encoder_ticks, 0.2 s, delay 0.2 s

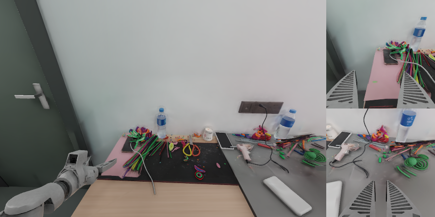R joints -72 -61 46 -82 12 -51 64, 440 -687 118, 61 6 -79, 11 -99 1, 30. L joints 82 11 -22 -145 -16 53 -13, 500 320 96, 88 -8 -47, -9 -100 0, 119. Base. Camera 42 27 615, 89 0 -46, 0 -100 0
1234,1354,2577,1114,2183,1463,2774,30,2981,2175,1799,402,1867,2651,1900,119,0,0,2048

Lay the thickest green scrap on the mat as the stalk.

1234,1354,2577,1114,2183,1462,2774,30,2981,2175,1799,402,1867,2651,1900,118,20,0,2048
